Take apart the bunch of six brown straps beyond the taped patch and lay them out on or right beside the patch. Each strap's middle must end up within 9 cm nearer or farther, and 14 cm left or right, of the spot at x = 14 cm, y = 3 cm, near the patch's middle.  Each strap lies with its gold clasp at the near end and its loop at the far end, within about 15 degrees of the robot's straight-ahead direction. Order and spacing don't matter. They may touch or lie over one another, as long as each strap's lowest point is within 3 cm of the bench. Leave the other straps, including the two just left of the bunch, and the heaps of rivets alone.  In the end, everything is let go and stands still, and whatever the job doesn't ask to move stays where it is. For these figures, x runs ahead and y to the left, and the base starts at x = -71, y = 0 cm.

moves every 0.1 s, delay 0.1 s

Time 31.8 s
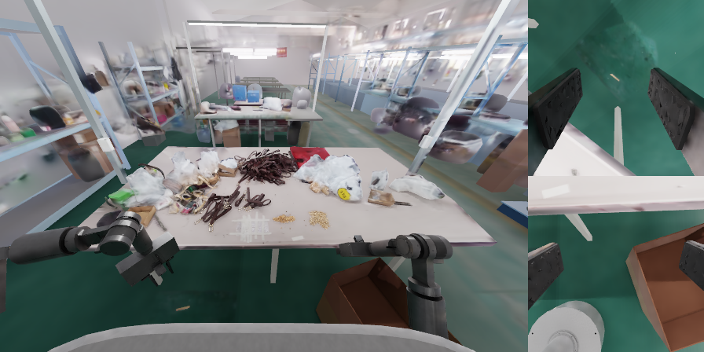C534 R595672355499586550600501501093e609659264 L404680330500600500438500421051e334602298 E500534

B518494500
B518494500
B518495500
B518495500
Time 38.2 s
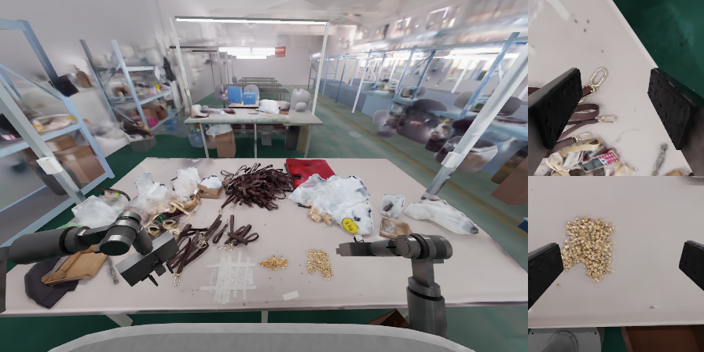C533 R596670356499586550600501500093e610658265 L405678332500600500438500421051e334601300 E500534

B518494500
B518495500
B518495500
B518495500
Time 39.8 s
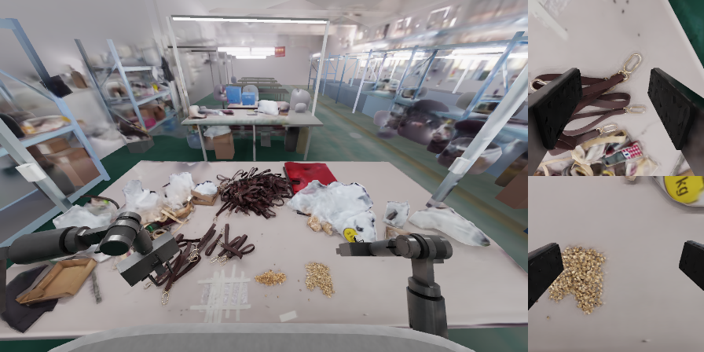C533 R596668358499586550600501500093e609656267 L405676335500600500438500422051e334599303 E500534

B519495500
B519495500
B518495500
B518494500
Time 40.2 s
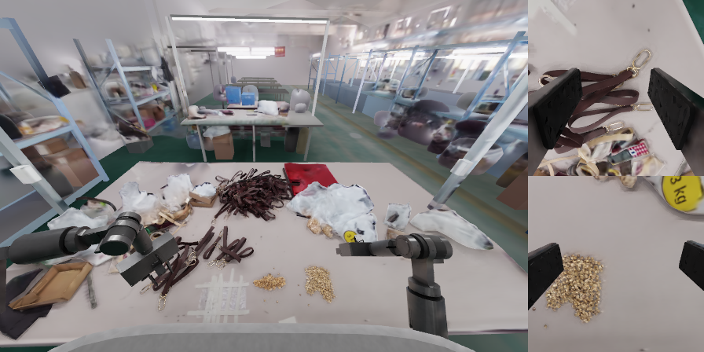C533 R594667361499586550600501501093e609655270 L404675335500600500439500421051e333598303 E500534

B518494500
B518494500
B518494500
B518494500
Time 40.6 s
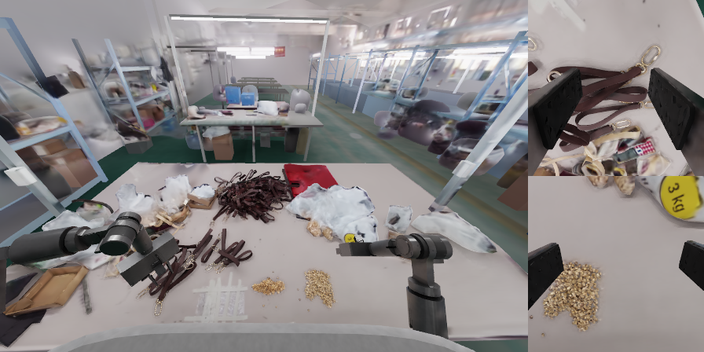C533 R594667359499586550600501501093e609655268 L404675333500600500439500421051e333598301 E500534

B518495500
B519495500
B519495500
B519494500
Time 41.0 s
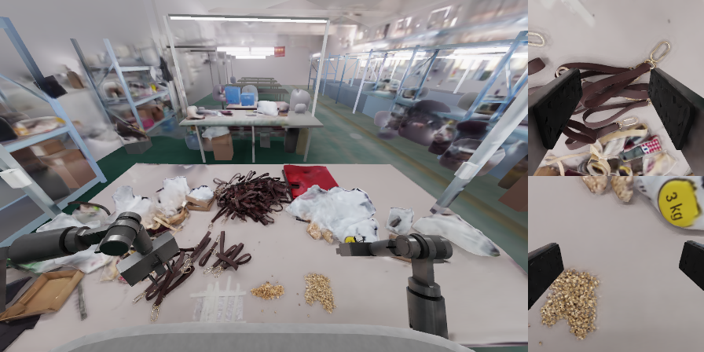C534 R590671356499586550600501500093e604658265 L400678332500600500438500421051e329601300 E500534

B514495500
B509497500
hold
hold
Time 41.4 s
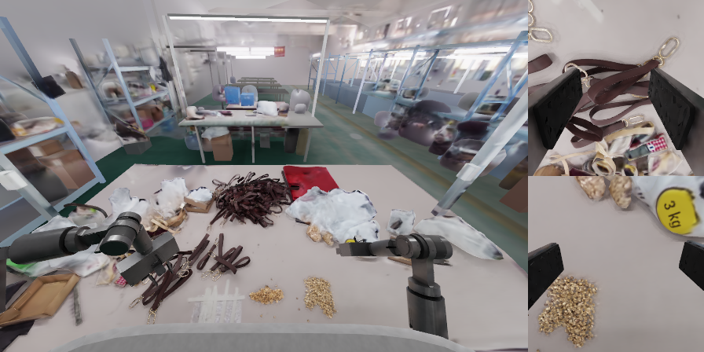C533 R591670358499586550600501500093e605657267 L400677333500600500438500421051e329600301 E500535

hold
hold
E500607
E500607
E500562
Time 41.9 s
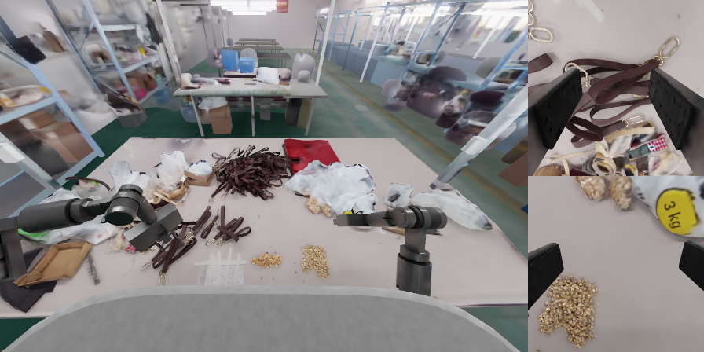C542 R601665358499586550600501501093e615653267 L410673333500600500438500421051e340596301 E500546

E500515
hold
hold
L503502504e504502502
L513507514e514509509
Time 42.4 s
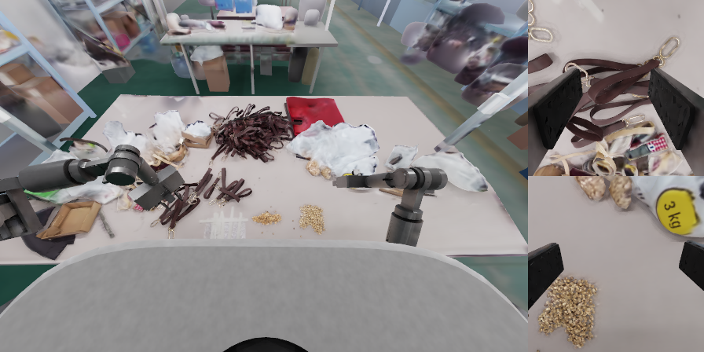C555 R595664354499586550600501500093e609651263 L404671330500600500438500421051e335595299 E500555

L527513525501500500500e529518517
L541517533e542524522
L553519538502500499500e555526525
L561518537e563525525
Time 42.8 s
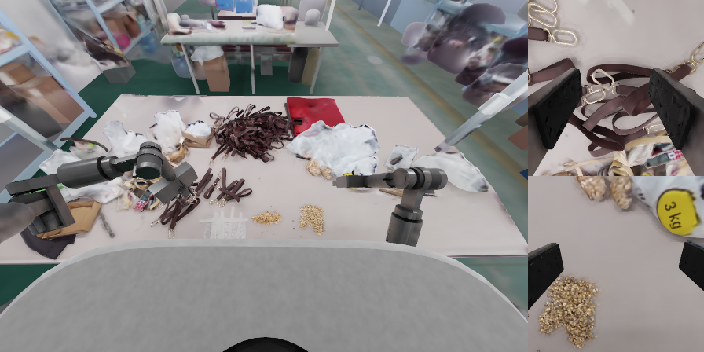C555 R595664354499586550600501500093e609651263 L417678342499600501438501421051e349602306 E500555

L566516532500501499500e569522523
L568512526499502500500e572518520
L564508519e569512516
L557505512499502500500e559507510
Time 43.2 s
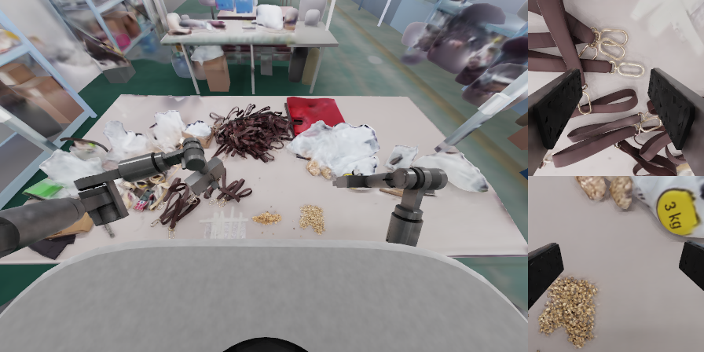C555 R595664354499586550600501500093e609651263 L447685355500600501437501422051e378611315 E500555

L545502506e546503506
L526500502e527501503
L511499500e511500501
L502499500
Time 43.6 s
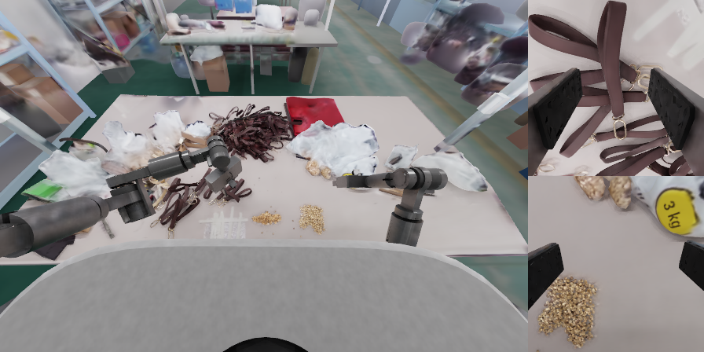C555 R595664354499586550600501500093e609651263 L460686357500600501436501423051e393613317 E500555

hold
hold
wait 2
L502504500499500500491
L504509499499499500491
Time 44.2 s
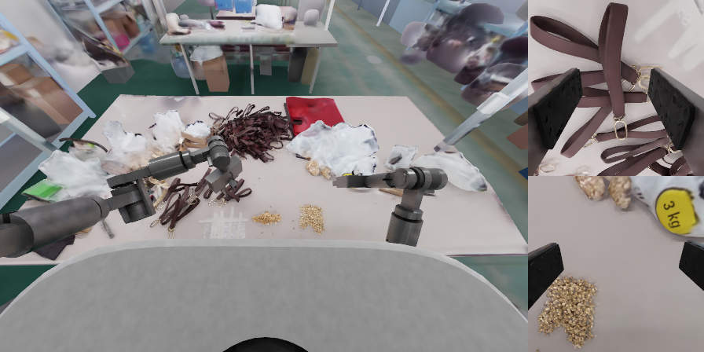C555 R595664354499586550600501500093e609651263 L459686357500600500436500423049e394613317 E500555

L504511499499498500489e514518488
L505511498499499500491e516522484
L503511498
L501510499
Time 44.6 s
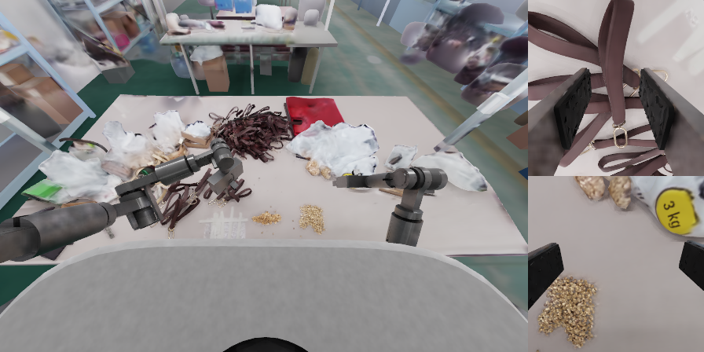C555 R595664354499586550600501500093e609651263 L461691357499600499437499422036e398619313 E500555

L500510500e509516487
L500511500e513519483
L502512497
L501510499
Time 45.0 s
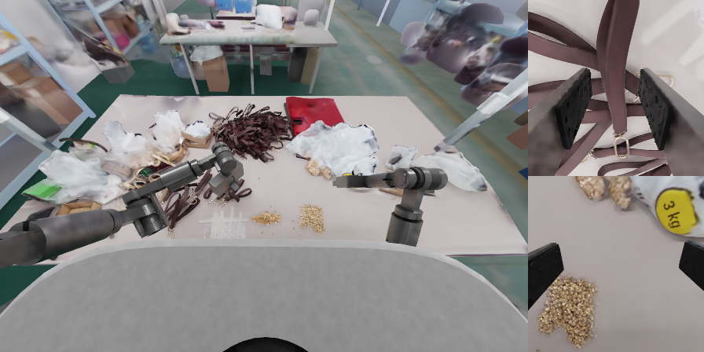C555 R595664354499586550600501500093e609651263 L460696357499600499437499422036e402624309 E500555

L500510500e508510490
L500510500e509512488
L501510498
L501508499
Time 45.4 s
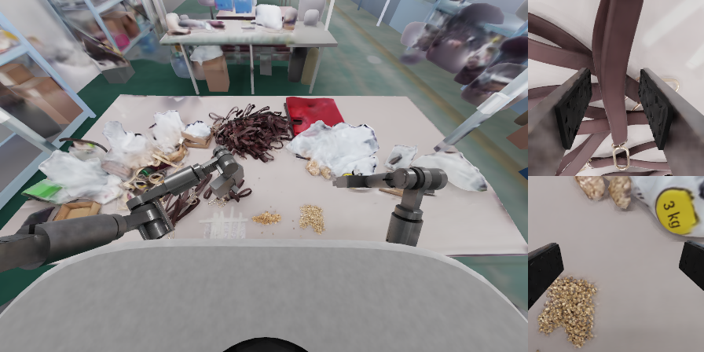C555 R595664354499586550600501500093e609651263 L460699357499600499437499422036e404627306 E500555

L500506500
L500505500e505506493
L500502500500500500464e505506494
L501500499500500500464
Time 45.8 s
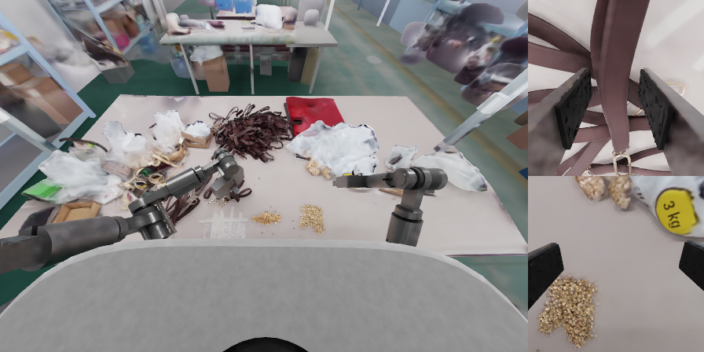C555 R595664354499586550600501500093e609651263 L460702357499600499437499422027e405629304 E500555

L500500500500500500482
L500500500500500500483
L500499500500500500484
hold
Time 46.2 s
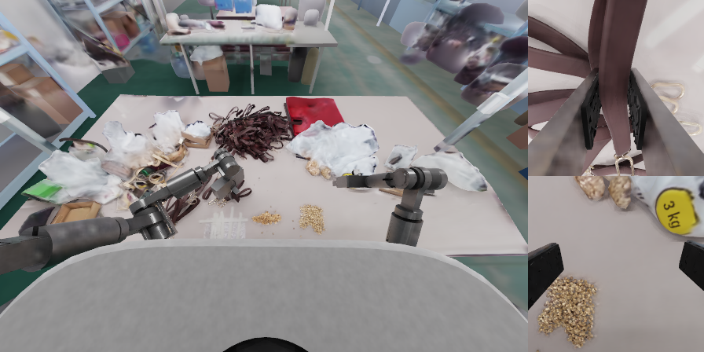C555 R595664354499586550600501500093e609651263 L460702357499600499437499422017e406629304 E500555

L500494500
L500488500
L500488500
L500490500
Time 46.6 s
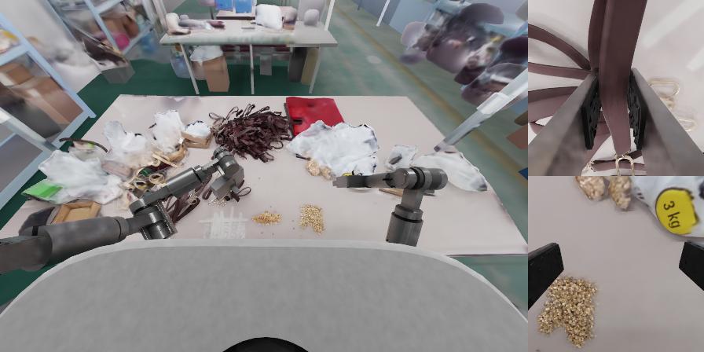C555 R595664354499586550600501500093e609651263 L460699357499600499437499422017e406629304 E500555

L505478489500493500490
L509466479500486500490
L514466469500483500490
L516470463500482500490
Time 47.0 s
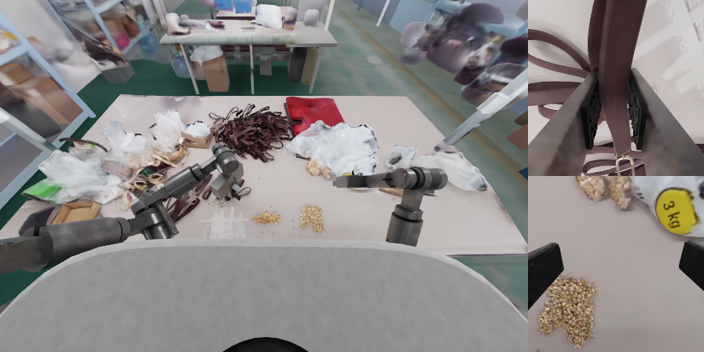C555 R595664354499586550600501500093e609651263 L464687349499600499453499412000e408630302 E500555

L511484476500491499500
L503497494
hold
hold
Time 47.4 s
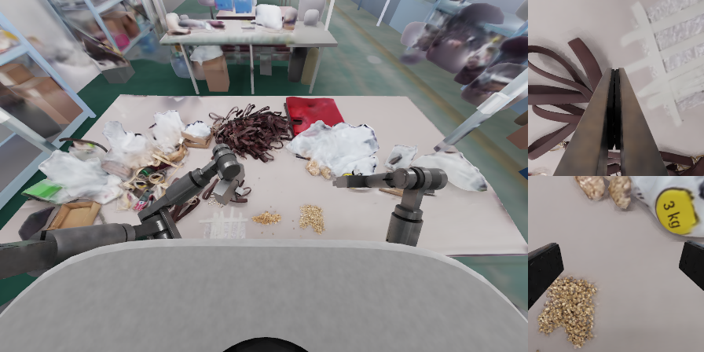C555 R595664354499586550600501500093e609651263 L467683343500600499460500409000e412633299 E500555

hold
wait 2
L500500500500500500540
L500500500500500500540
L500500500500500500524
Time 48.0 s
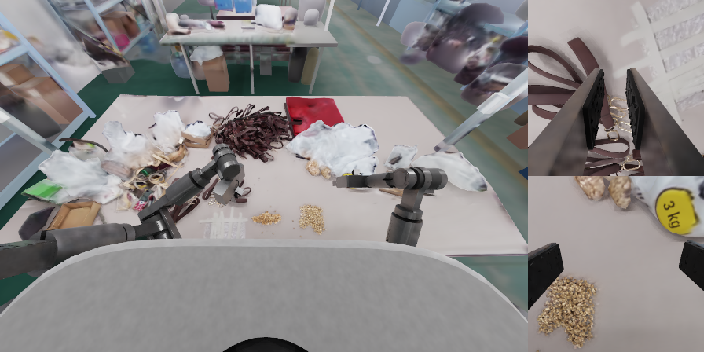C555 R595664354499586550600501500093e609651263 L467683343500600499460499409039e412633299 E500555

hold
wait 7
L499506508500493500500e502500499
L495520522501481500500e505500498
L493523524501479501500e505501498
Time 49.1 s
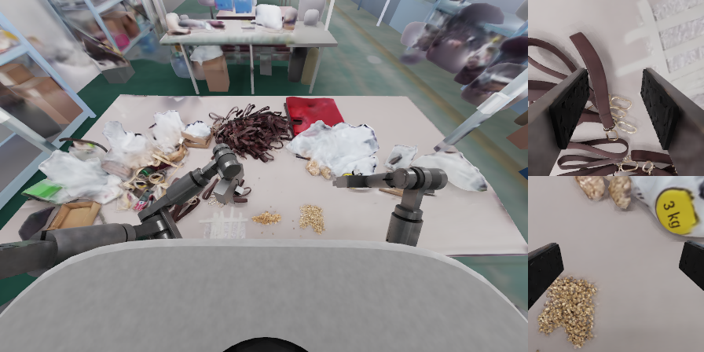C555 R595664354499586550600501500093e609651263 L465687348500600500473500404040e412633299 E500555

L496511510500490501500e503500499
L500502501
L500499500
hold
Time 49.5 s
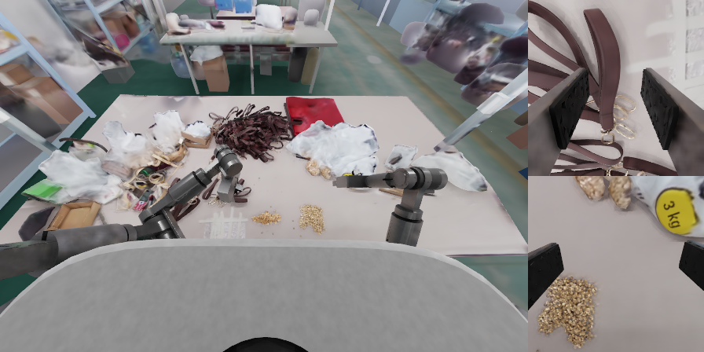C555 R595664354499586550600501500093e609651263 L465690350499600500481500402040e413633298 E500555

hold
L502503501
L503507501
L503508501500501499495
L503508501500501499495e493497504
L501509500e493497505
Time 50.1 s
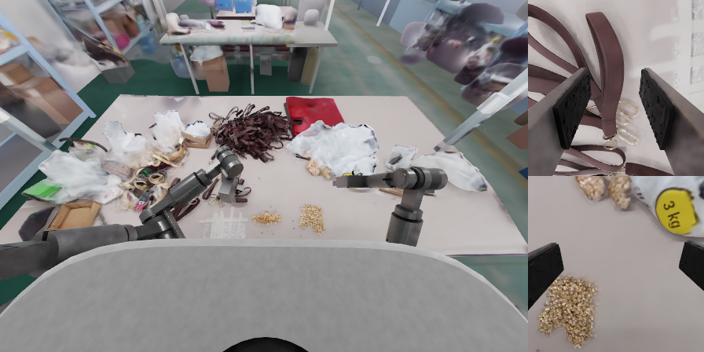C555 R595664354499586550600501500093e609651263 L467693350501600500481500402036e413634298 E500555

L499509501
L500509500
L500509500
L500509500
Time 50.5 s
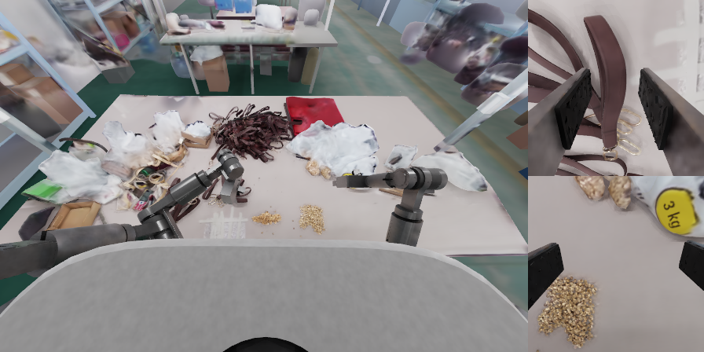C555 R595664354499586550600501500093e609651263 L467697351501600500481500402036e412634298 E500555

L499510500
L499509499
L500508500
L500506500e497498502
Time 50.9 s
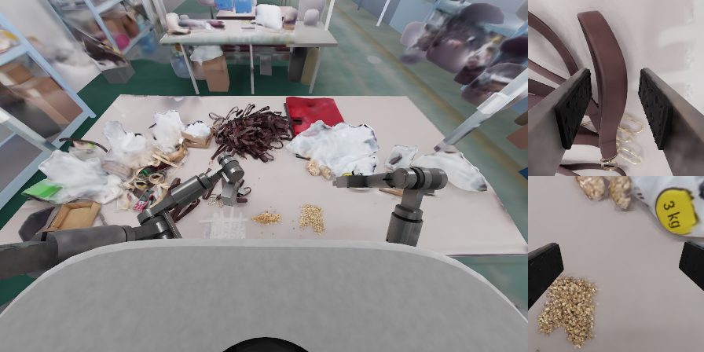C555 R595664354499586550600501500093e609651263 L467701351501600500481500402036e411634298 E500555

L500504500e497498503
L500502500500500500464
L500500500500500500464
L500500500500500500484
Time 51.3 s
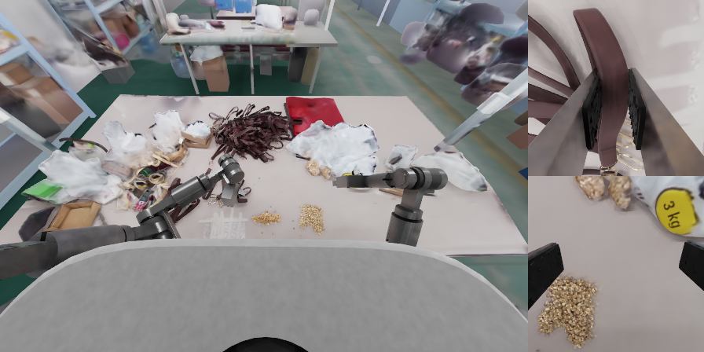C555 R595664354499586550600501500093e609651263 L467703351500600500481500402016e411634298 E500555

L500500500500500500484
L500499500500500500484
L500493500
L500488500
L500488500
L500489500
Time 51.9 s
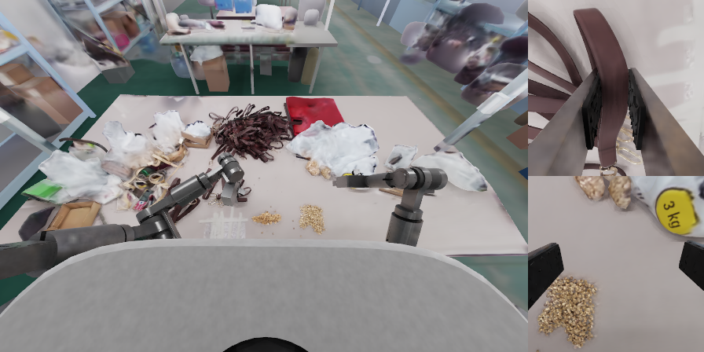C555 R595664354499586550600501500093e609651263 L467700351500600500481500402016e411634298 E500555

L506474487500493500490
L511458473500486500490
L511466472500487500490
L511479474500491500490
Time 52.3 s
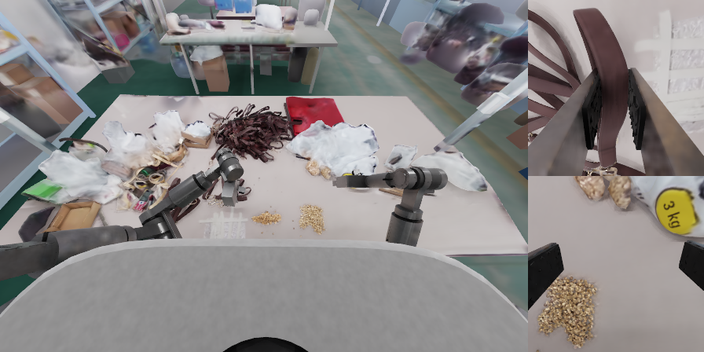C555 R595664354499586550600501500093e609651263 L469686343500600500497500400016e414635296 E500555

L511481474499491500490
L511481474500491500490e512502494
L507489485500495500490e505500498
L502497496
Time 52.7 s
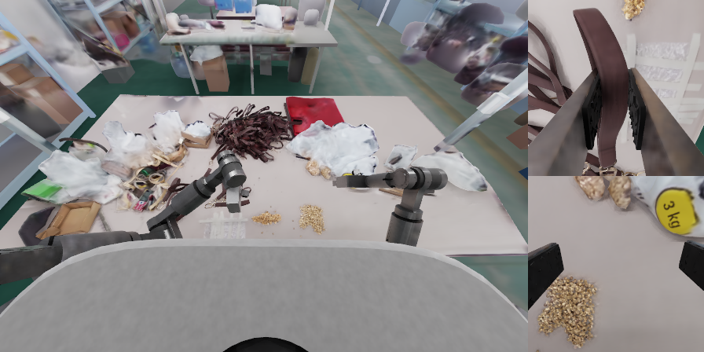C555 R595664354499586550600501500093e609651263 L473680334500600500507500400016e419637293 E500555

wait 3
L500500500e500500499
L501502500500495500490e502501497
L502504500500489499490e503503494
L503506499500484499490e505505491
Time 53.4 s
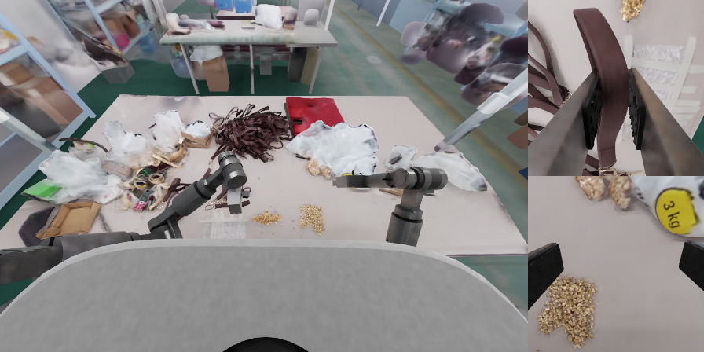C555 R595664354499586550600501500093e609651263 L473680333500600500516500401016e420637291 E500555

L503507499500480499490e507505489
L503508498500477499490e508506487
L503510497500474500490e509507485
L502511497500471500490e510507484
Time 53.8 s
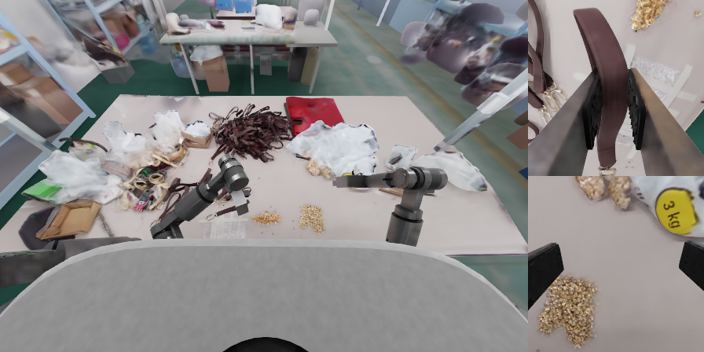C555 R595664354499586550600501500093e609651263 L475684332501600501549500413016e423640286 E500555

L502511497500470499490e510507482
L501512496499469499490e510507482
L500512494499469500490e511506482
L500512494499470500490e511506482
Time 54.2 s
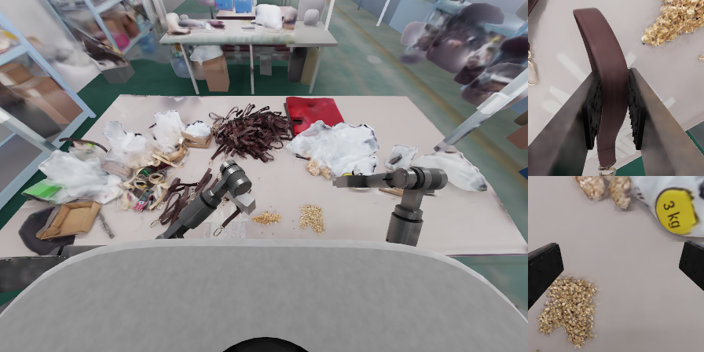C555 R595664354499586550600501500093e609651263 L475689331501600501584500446016e427643279 E500555

L499513494499471500490e510505482
L498512493499473501490e509504483
L498510493499476501490e508503485
L498509494499479501490e507503487
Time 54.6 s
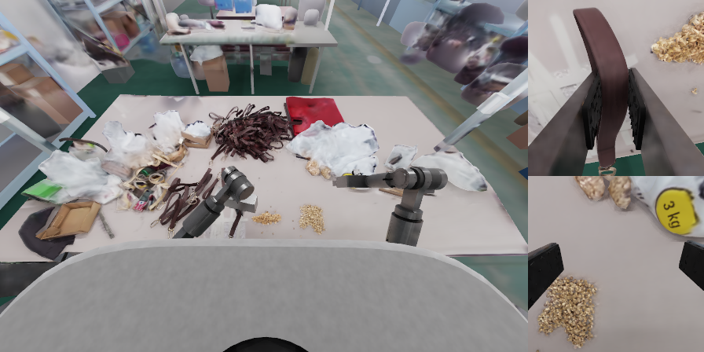C555 R595664354499586550600501500093e609651263 L474694328500600500599500485016e431645272 E500555

L498507495500483501490e506502489
L499505496500488500490e504502491
L499503497500493500490e503501495
Le502500498
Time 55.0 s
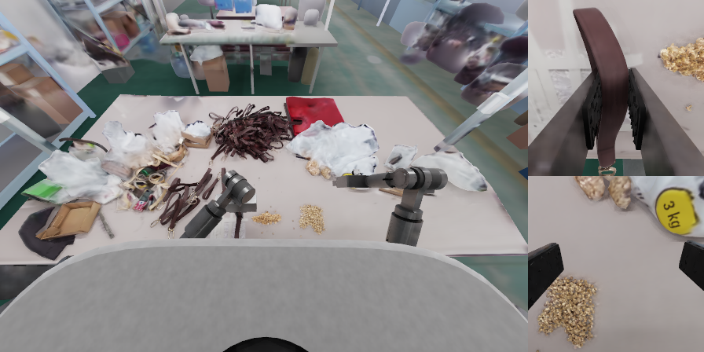C555 R595664354499586550600501500093e609651263 L473697327499600500600501504016e433646269 E500555

hold
hold
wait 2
L501505501
L501509501
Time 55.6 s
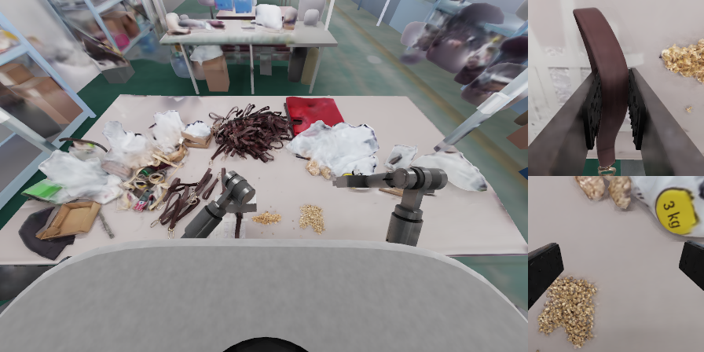C555 R595664354499586550600501500093e609651263 L474697327499600500600501504016e432646269 E500555

L500511500e483501510
L501511500e478501514
L499509501
L499508500
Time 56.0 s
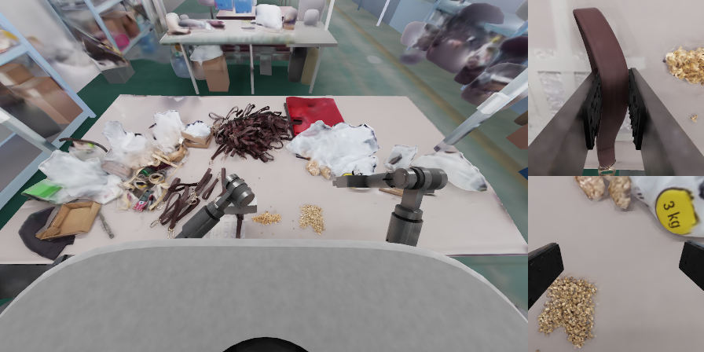C555 R595664354499586550600501500093e609651263 L474702327499600500600501505016e427647271 E500555

L499506500e486499511
L499504500e483498515
L499502500499501500514
L500500500499500500512
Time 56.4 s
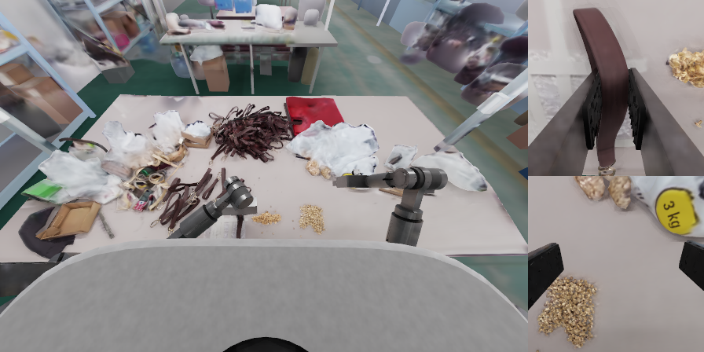C555 R595664354499586550600501500093e609651263 L473704327499600499600501505023e423647274 E500555

L500499500500500500505
hold
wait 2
L500493500
L500487500
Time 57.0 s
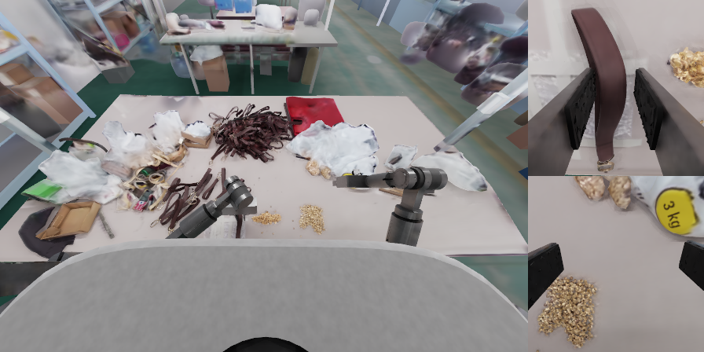C555 R595664354499586550600501500093e609651263 L473703327499600499600501505029e423646275 E500555

L500482500
L501478500e495494515
L502478507500507500515e490489525
L501480514500515500515
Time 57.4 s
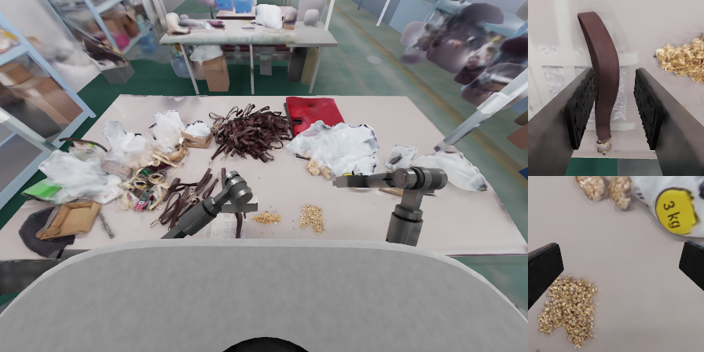C555 R595664354499586550600501500093e609651263 L475694327500600499600500500039e423644280 E500555

L501481519500517500520
L502483521500517500516
L502490514501510500505
L501497504
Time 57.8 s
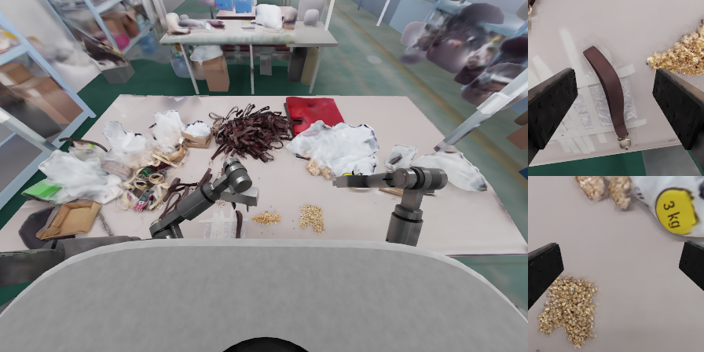C555 R595664354499586550600501500093e609651263 L476689334500600499598500480059e421639289 E500555

hold
Le497498503
Le497498504
hold
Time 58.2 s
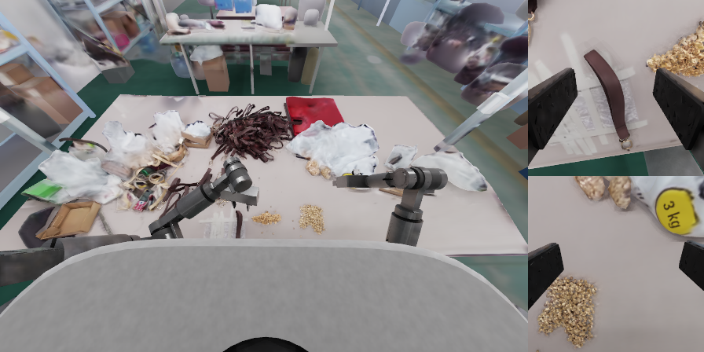C555 R595664354499586550600501500093e609651263 L475689335499600500598500479060e420638290 E500555

hold
hold
L501500502500501500500e499498503
L504502506500506499500e497495507
L508503512501513498500e495491513
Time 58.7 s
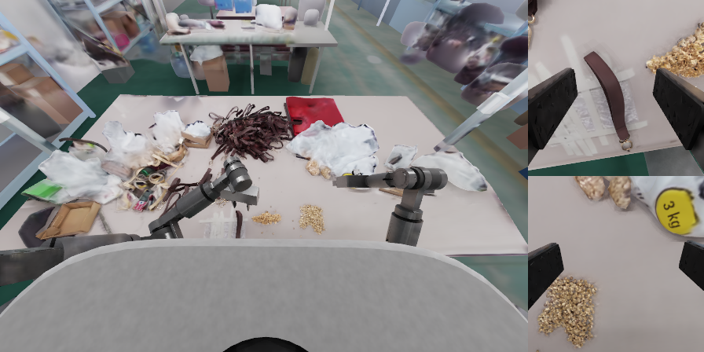C555 R595664354499586550600501500093e609651263 L476689336500600500597500475060e419637292 E500555

L511505517502518498500e492488518
L512507521502521497500e490484522
L510507524502523497500e489481524
L508507528502524497500e488478526
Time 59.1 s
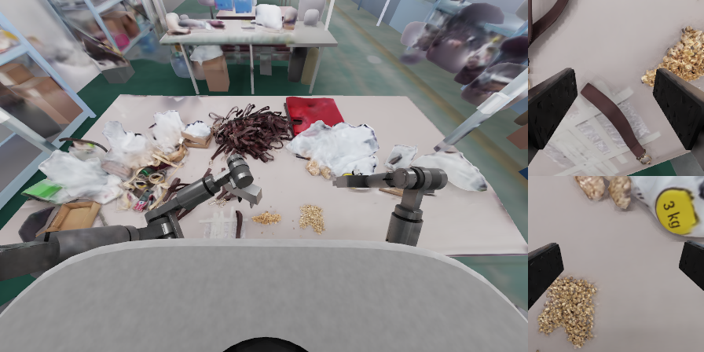C555 R595664354499586550600501500093e609651263 L482692344505600502584497445060e416631300 E500555

L507506531503524497500e488476527
L503505532504523497500e487475526
L500504532504521497500e487475523
L497502533504518497500e488476521
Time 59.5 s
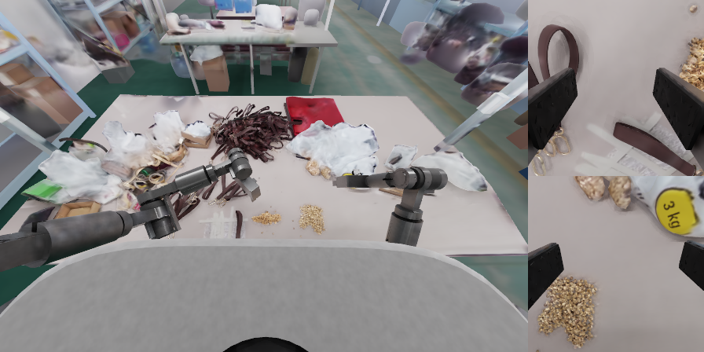C555 R595664354499586550600501500093e609651263 L484695355510599503562496421060e412623309 E500555

L496500531504515497500e489478518
L495499527504511498500e491481514
L495498521503508498500e493485511
L497498513502505499500e496490507
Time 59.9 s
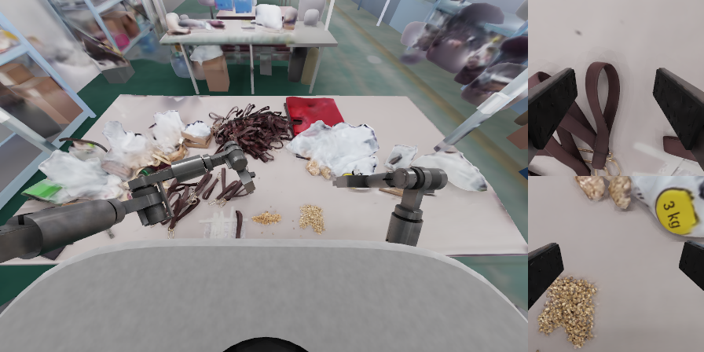C555 R595664354499586550600501500093e609651263 L482695369515599507542500409060e407614317 E500555

L498499505e499496503
hold
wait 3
L500504500
L500508499499502500500
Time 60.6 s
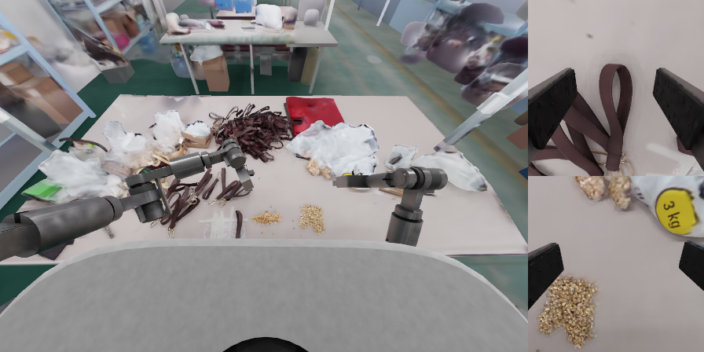C555 R595664354499586550600501500093e609651263 L481696370515599507541501409060e407613317 E500555

L499509499
L499509499500502500500e509518486
L500510499e512522483
L501513498
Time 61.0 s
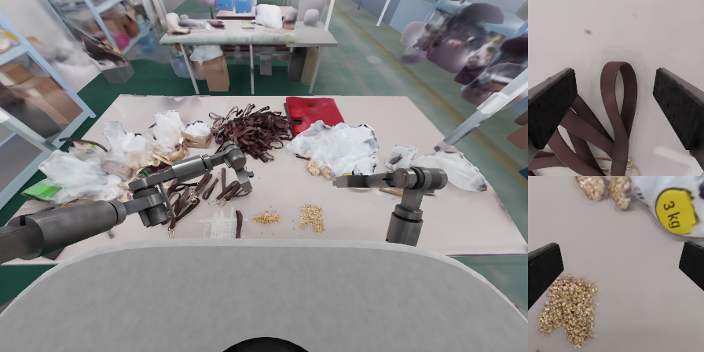C555 R595664354499586550600501500093e609651263 L480699370515599507538501407060e408616315 E500555

L500512499
L500512500e509511489
L500513500e511512488
L501512499
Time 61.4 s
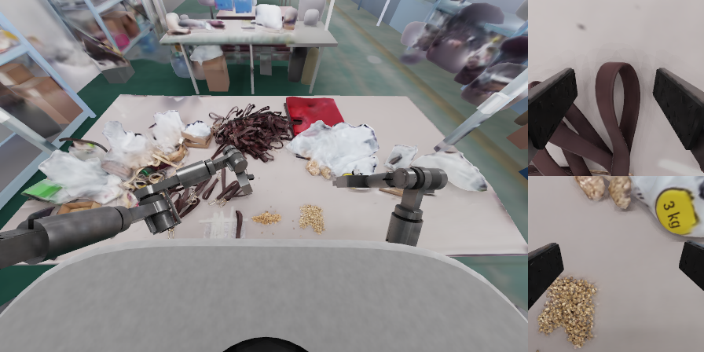C555 R595664354499586550600501500093e609651263 L481706370515599506537500407060e412621311 E500555

L500510500
L500508500
L500506500e506505494
L500505500e506505494
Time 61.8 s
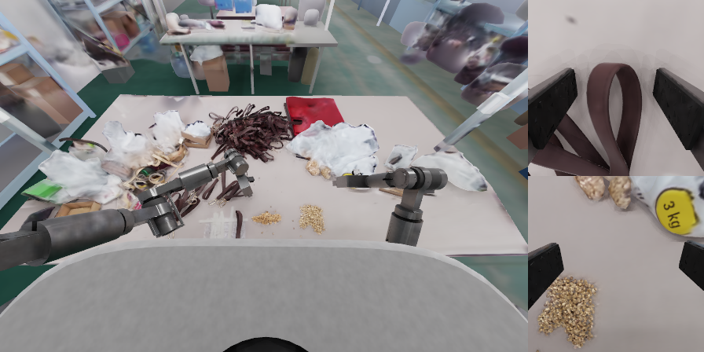C555 R595664354499586550600501500093e609651263 L481709370515599507537500407060e414623309 E500555

L501503499500500500460
L500500500500500500460
L500499500500500500460
L500499500500500500464
